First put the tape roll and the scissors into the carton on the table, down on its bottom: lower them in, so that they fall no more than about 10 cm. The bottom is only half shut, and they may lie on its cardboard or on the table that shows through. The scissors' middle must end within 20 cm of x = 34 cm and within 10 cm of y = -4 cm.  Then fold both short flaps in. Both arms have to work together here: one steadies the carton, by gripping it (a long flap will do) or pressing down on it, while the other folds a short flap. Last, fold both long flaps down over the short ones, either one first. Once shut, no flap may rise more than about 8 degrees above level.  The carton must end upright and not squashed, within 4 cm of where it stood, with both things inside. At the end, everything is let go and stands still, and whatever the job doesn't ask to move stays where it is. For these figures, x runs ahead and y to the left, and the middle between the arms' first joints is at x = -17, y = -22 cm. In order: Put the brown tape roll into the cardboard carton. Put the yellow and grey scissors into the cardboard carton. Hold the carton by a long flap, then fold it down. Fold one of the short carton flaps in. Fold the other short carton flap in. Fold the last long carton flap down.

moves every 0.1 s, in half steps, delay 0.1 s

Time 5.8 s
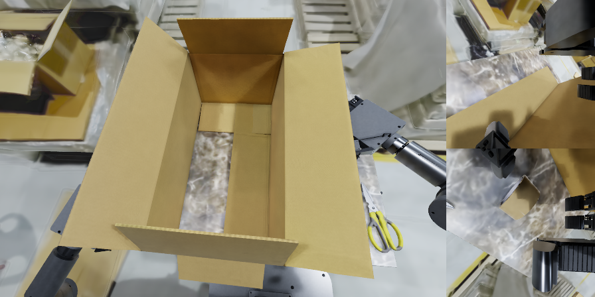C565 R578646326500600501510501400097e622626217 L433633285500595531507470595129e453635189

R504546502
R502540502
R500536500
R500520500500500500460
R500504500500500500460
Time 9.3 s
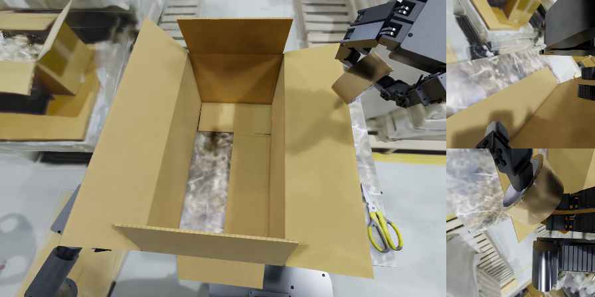C565 R562575328493595531550530419037e644592249 L433633285500595531507470595129e453635189

R381526485499488486490
R383536483499488486490e433468512
R389548482501490484490e434472506
R395556480501492484490
R409570479499492484490
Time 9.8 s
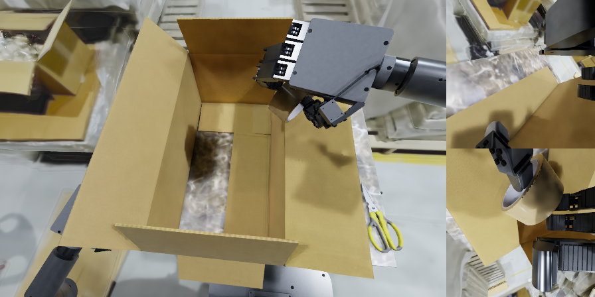C565 R530585324503595531562522425037e625585252 L433633285500595531507470595129e453635189

R423578480497494482490
R441584481497496482490
R455586483499498484490
R465586482499498484490
R475586483497498484490
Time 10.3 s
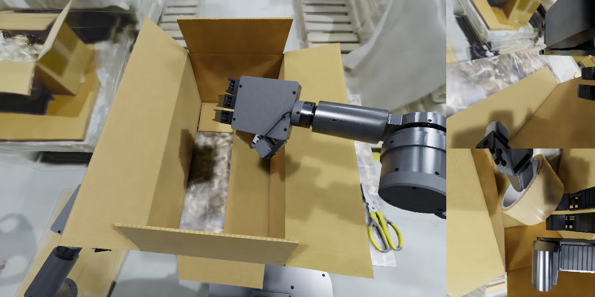C565 R513607319517594530568511427037e610584249 L433633285500595531507470595129e453635189

R481582485497498486490
R485578485499500486490
R489572485499500488490e469518478
R493568486499498490490
R493568482497500490490
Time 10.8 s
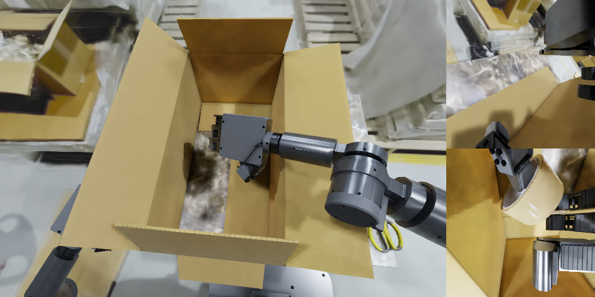C565 R509631315530591529569500428037e601587244 L433633285500595531507470595129e453635189

R497566484499500488490
R497550486500500492490
R497538490500500494490
R500520496500500496540
R500502498500500500540
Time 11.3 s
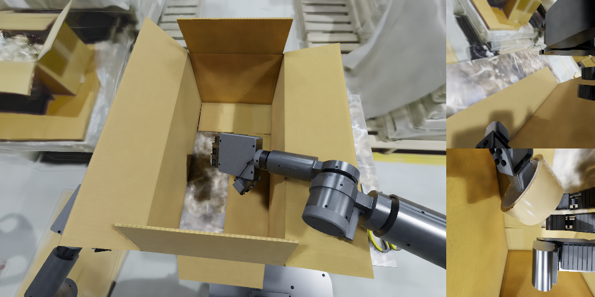C565 R509644312537589528569494428037e598589242 L433633285500595531507470595129e453635189

R500500500500500500540
R498500498500500500524
R500500500500500500519
R500500502500500500507
hold
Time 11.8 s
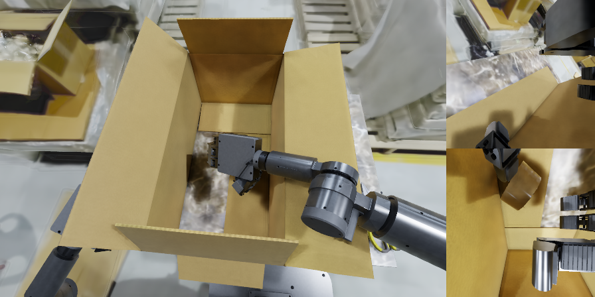C565 R508643312537589528569494428083e597589241 L433633285500595531507470595129e453635189

hold
hold
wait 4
R500478500500498502500
R500458500498496506500
R502436496496492508500
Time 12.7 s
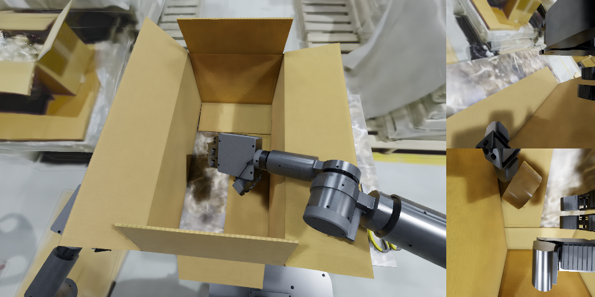C565 R508639312534590528570496429083e599588243 L433633285500595531507470595129e453635189

R502416492495490510500
R509402489495488514500
R515392485495486516500
R535394482493486516500
R551392481493484516500
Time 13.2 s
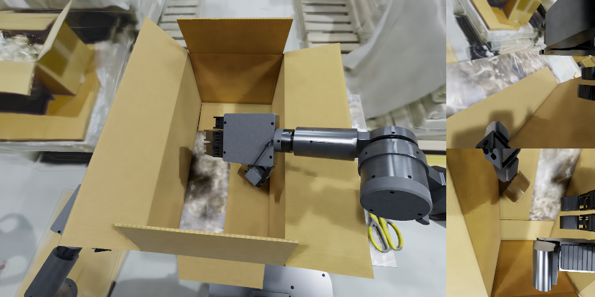C565 R511615308520594527578501437083e608586248 L433633285500595531507470595129e453635189

R573408482495484514500
R587418477495484514500
R601434476497484512500
R607444474497484512500
R613456471497484510511
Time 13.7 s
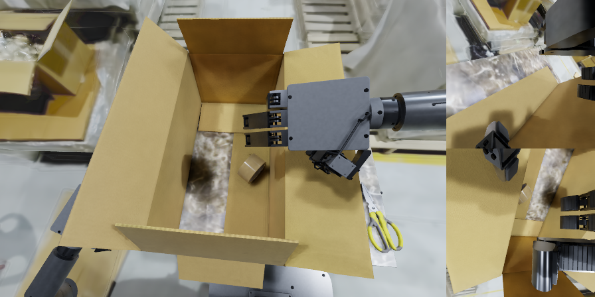C565 R536591302501597524586511451083e630587252 L433633285500595531507470595129e453635189

R614464469499486510511
R616476467499488510521
R618486465498488508518
R618498461500488506507e591516473
R616506459502488506500e590516467
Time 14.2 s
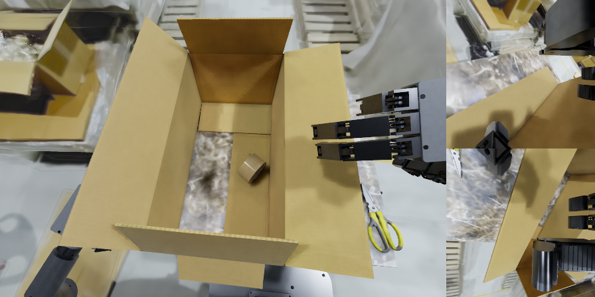C565 R564584293491597524590518461109e649591248 L433633285500595531507470595129e453635189

R616524457500490504500
R612538457500492502500
R600558458500490498500
R590574459502490496500
R574592462502492496500
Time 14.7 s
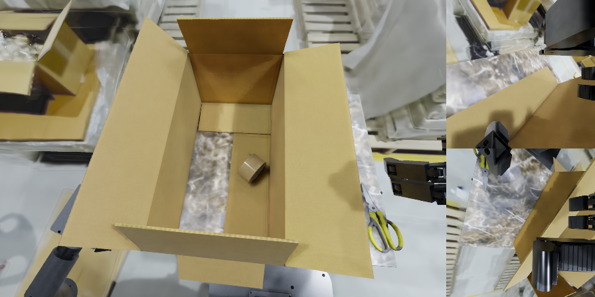C565 R594594282487596525593521471109e668599236 L433633285500595531507470595129e453635189

R562604464500492494500
R552610465498492492500e529532448
R544612467500494492500e525528450
R538616470500494492500
R532618472498494494500
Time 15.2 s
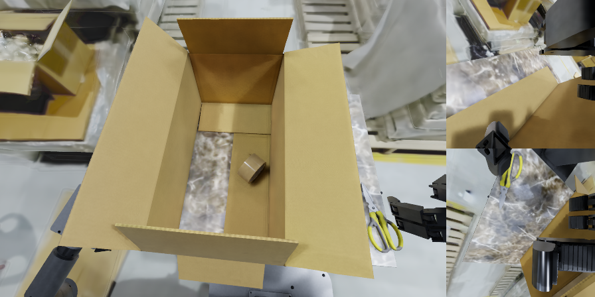C565 R609625272490596526597515480109e675609222 L433633285500595531507470595129e453635189

R527618474498496494500
R523620477500496494500
R517596481
R511570483498498496500
R506534492e506500496
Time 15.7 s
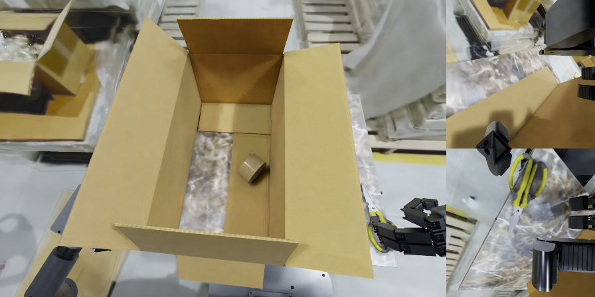C565 R615652268494596526598511482109e674615214 L433633285500595531507470595129e453635189

R502508498e508494500
hold
hold
hold
R496528496500504500500
R494558492500506500500
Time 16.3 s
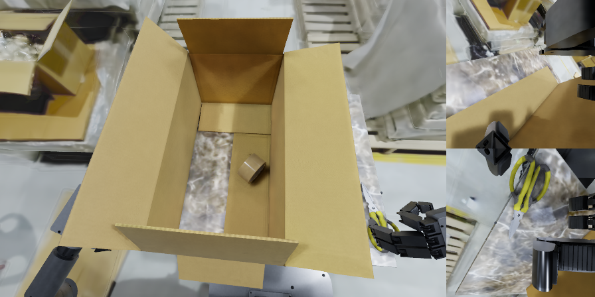C565 R615655267494596526598510483110e674615214 L433633285500595531507470595129e453635189

R493558490
R496546494498504500500
R496540496
R496538494498504500500
R498528498
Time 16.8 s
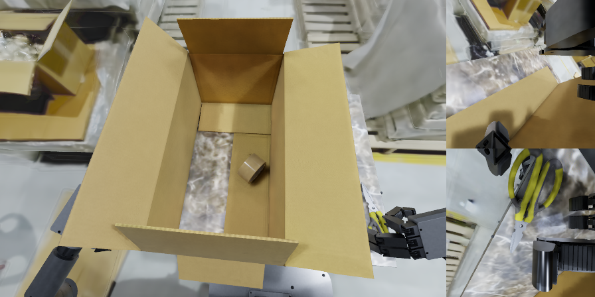C565 R614668265495597526597511479110e671619211 L433633285500595531507470595129e453635189

R500520500
R500510500500500500485
R500502498500500500485
R500500500500500500493
R500500500500500500492
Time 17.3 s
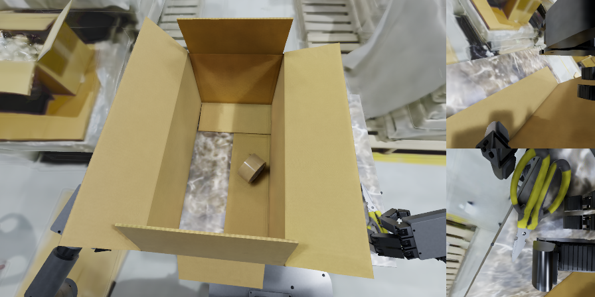C565 R613672265495597525597511478093e670620211 L433633285500595531507470595129e453635189

R500500500500500500488
R500500500500500500491
R500498500500500500496
R500500500500500500494
R500500500500500500505
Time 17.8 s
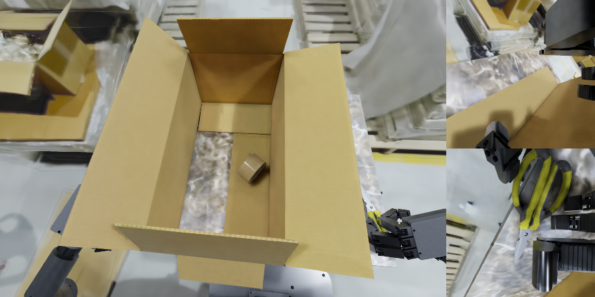C565 R613672265495597525597511478068e670620211 L433633285500595531507470595129e453635189

hold
R500486500
R500472500500500500505
R500460500502500500505
R500456500502500500505
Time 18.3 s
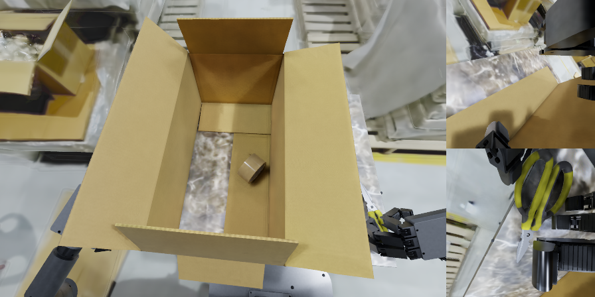C565 R614668265496597525597510478071e671619210 L433633285500595531507470595129e453635189

R500450500500498500506
R500444500500500500506e524484501
R500468502502500500505e518488499
R500494500500500500505
R500500498500500500505
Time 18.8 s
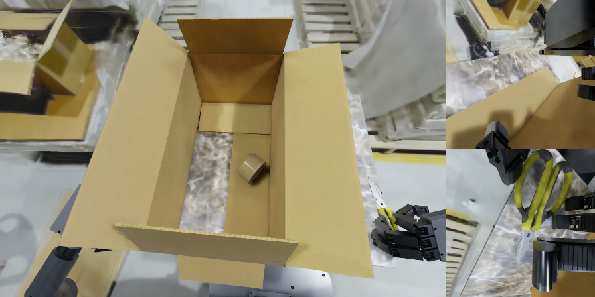C565 R613657265495596526597510478071e675617210 L433633285500595531507470595129e453635189

R500500500500500500505
R500500500500500500506
R500500500500500500506
R500500500500500500506
R495474510500500500505
R487450521
R478418533500500500505
R472392540500500498506
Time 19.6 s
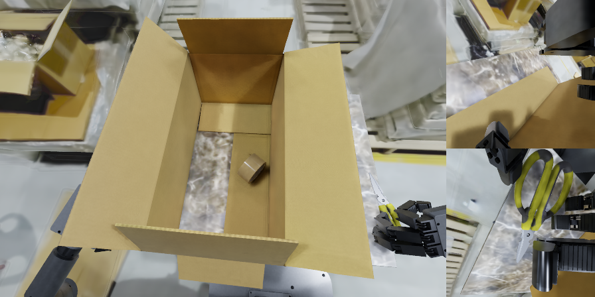C565 R612650267497597524597509477070e675614213 L433633285500595531507470595129e453635189

R470384540502500498506
R468386538502502500506
R466386534502504500505
R464384532502504498505e503440554
R458384529502504500506e501434554
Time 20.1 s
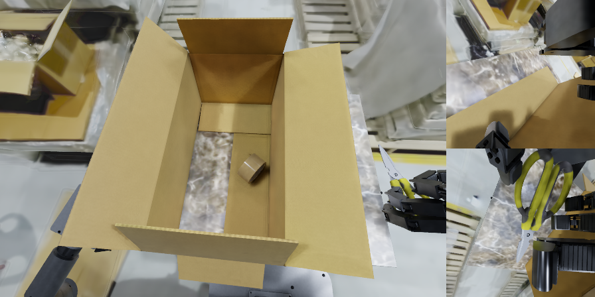C565 R603619277499597523597507475070e675603228 L433633285500595531507470595129e453635189

R453386527502506500505
R441394525502506500500
R431400522500506500505
R413416521500508498505
R399432520500508498505
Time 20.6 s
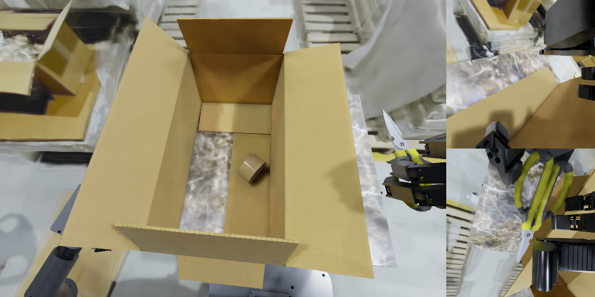C565 R587590283501597523595507469070e669587243 L433633285500595531507470595129e453635189

R387458517496506498506
R379478515496506498506
R376496511494506498500
R378510507492506496500
R378522501492506494500e423474521
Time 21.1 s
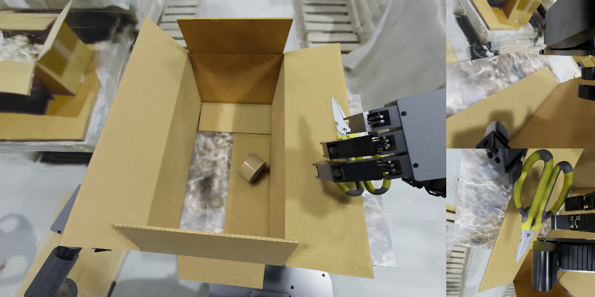C565 R552584287505599515593501462070e648577254 L433633285500595531507470595129e453635189

R380532499494506494500e421476515
R388544497492506494500
R391554492490506493500
R403566488489508491500
R415572483489506491500
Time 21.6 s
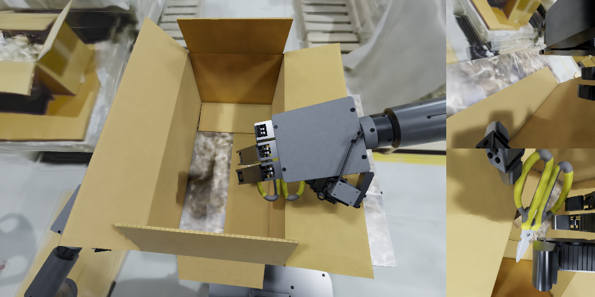C565 R525595286512599507590492457070e628574256 L433633285500595531507470595129e453635189

R433578480489504491500e423528480
R443582477489504491500e428536474
R454582475491504488500
R466580472491502488500
R474576473491500490500
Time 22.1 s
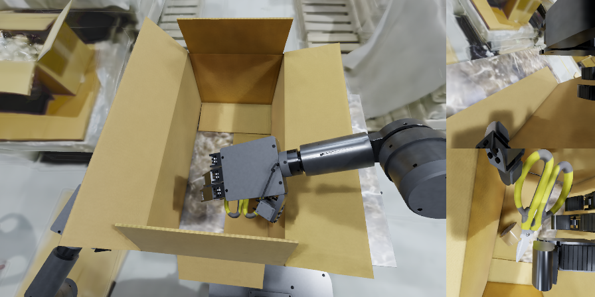C565 R508620280523597495586477454070e609581250 L433633285500595531507470595129e453635189

R478574473492502492500e460534472
R482568473494502492500e466536472
R486566473494502492500
R488562473494500492500
R490560475494500492500
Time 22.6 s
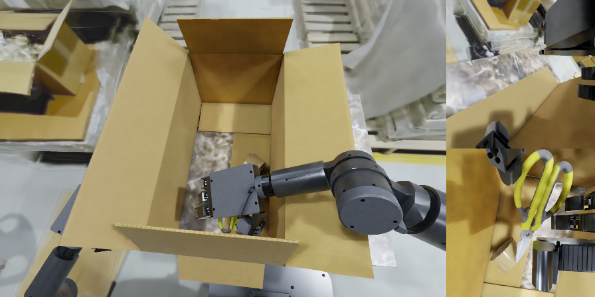C565 R504639273531594488583467455070e601587245 L433633285500595531507470595129e453635189

R493548478496502494500
R495536482498500496500e483522479
R499518490498500498534e487516485
R498502494498500498534
R500500500500500500510
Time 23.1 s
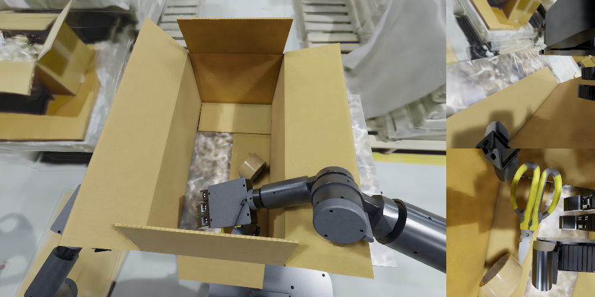C565 R503647269534593485582463455090e597590241 L433633285500595531507470595129e453635189

hold
hold
hold
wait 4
R501482510504498502500 L500500500500500500496
R501462520506496506500
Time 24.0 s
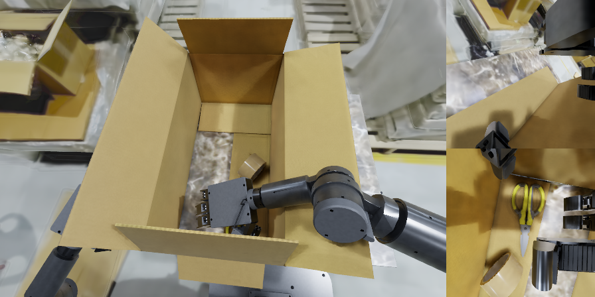C565 R503646270533593487582464455094e598589242 L433633285500595531507470595124e452635189

R502438528511494511500 Le478502469
R504420532513492513500 Le470502460
R508408536515490515500 L495498510502512500500
R510400535517488517500 L493490522504526500500
R522394535517488517500 L474476532504540504490e344504541
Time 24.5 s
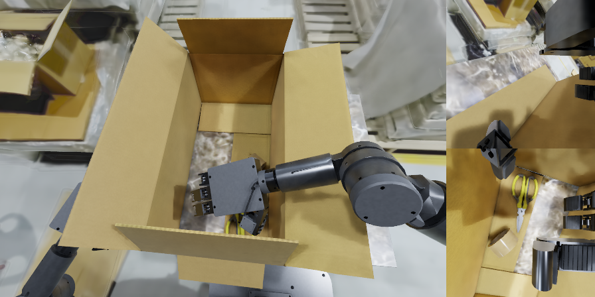C565 R504626278523597500588479458094e603586246 L432633286502595531513469594124e443635189

R532390536519488519500 L458468539502550506490e311484565
R552394535521486519500 L442450531495548510500
R570402528519484517500e566480528 L427434522491544517500
R589418523519482517500e578490523 L430420508491534519500
R603430518519480517500 L434414496487526519500
